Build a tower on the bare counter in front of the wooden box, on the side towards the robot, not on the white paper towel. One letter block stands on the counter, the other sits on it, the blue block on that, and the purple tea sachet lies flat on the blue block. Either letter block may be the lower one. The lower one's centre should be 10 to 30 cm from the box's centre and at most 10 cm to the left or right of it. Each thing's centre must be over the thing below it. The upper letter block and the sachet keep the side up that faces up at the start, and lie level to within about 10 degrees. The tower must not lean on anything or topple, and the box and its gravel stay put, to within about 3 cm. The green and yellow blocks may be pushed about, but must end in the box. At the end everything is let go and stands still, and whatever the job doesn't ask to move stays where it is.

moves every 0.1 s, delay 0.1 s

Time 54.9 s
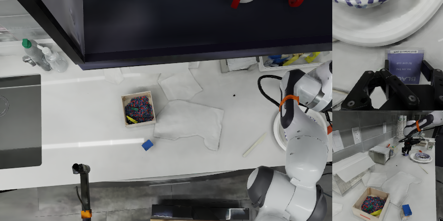C579 R642824329500600501406500534064e584721230

R490431493
R482421487498502501490
R460430476498503501490
R440442468497504501490
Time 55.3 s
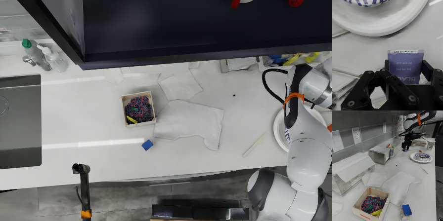C579 R642809331500600502406499535064e582716227

R421463458497505501490
R409478450496506501490
R407487445497506500490
R409491442498506499490
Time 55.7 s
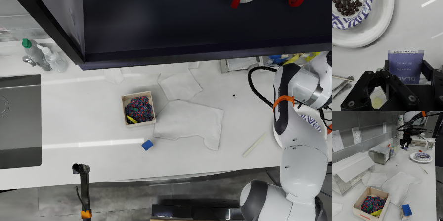C579 R622799328498600501408498540064e574703221

R412491440499506498490
R414490439499506498490
R415489439499506498490
R417488441500506498490
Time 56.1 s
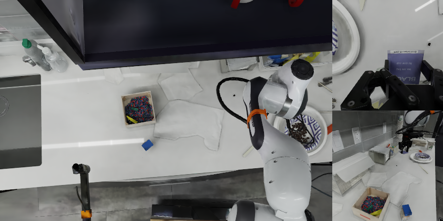C579 R594799319497600500411498546064e563692211

R418488442500507498490
R420488444501507497490
R422489445501507497490
R423490446501506497490
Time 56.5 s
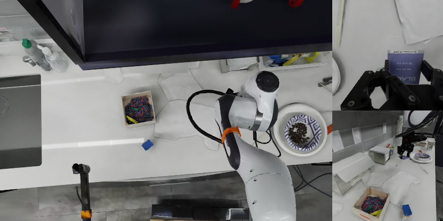C579 R568798309497600499415498552064e556684201

R424490447501506497490
R425490448501506497490
R427490450501507497490
R428491451502507497490
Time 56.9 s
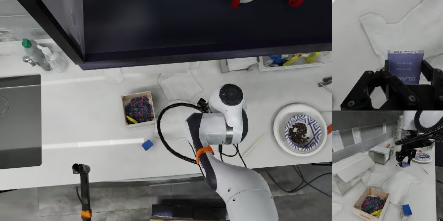C579 R541797298497600499418499557064e550680192

R429491453502507498490
R430492454502507498490
R430492455502507498490
R430492456501507498490
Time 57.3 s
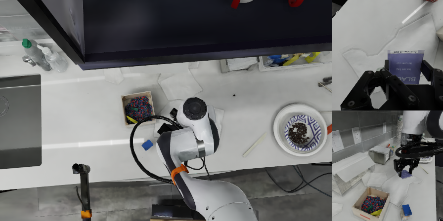C579 R515796288498600499422499562064e546678186

R430492457501507498490
R430492458501507498490
R437499462501508498490
R443506467501509498490
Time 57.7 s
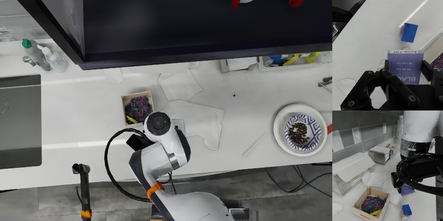C579 R490795278498600499426499567064e542678184

R466520480501510498490
R485533490501510498490
R501532498501507498490
R508527500501505498490
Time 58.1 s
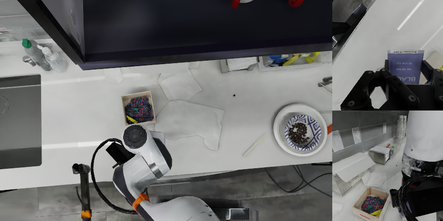C579 R476800271498600499433499574064e539679185

R510518499501502498490
R510510499
R511504498
R511500498
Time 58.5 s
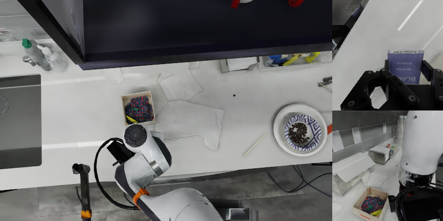C579 R476807272497600499435499576064e538681190

R511499497
R511498497
R511498497
R511498497
R510498497
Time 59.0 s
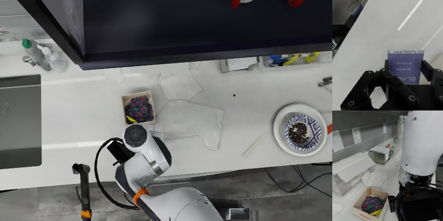C579 R476807272498600499435499576064e538681190

R509497496
R507498496
R504497497
R501498498
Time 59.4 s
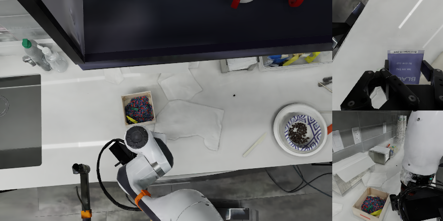C579 R479807271500600500435500576064e538680189

R499498499
R498499500
R498499501
R498500501
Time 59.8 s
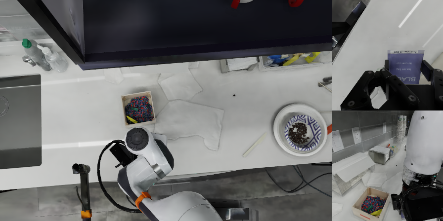C579 R479807271500600500435500576064e538680188

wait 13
R499503500
R499505500
R499506500
R500506500
R499504501500500500525
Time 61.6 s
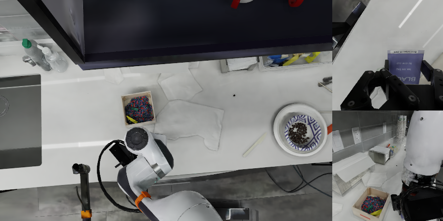C579 R479807271500600500435500576064e538680188

R500503501500500500525
R500502501500500500525
R500500502500500500517
R500492502500500500508
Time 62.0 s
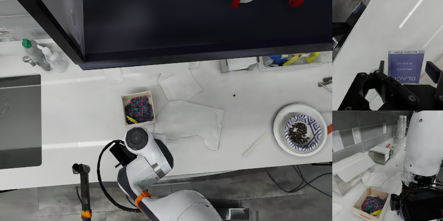C579 R479808271500600500435500576080e538680189

R499483501
R500470500
R502458497
R507447490
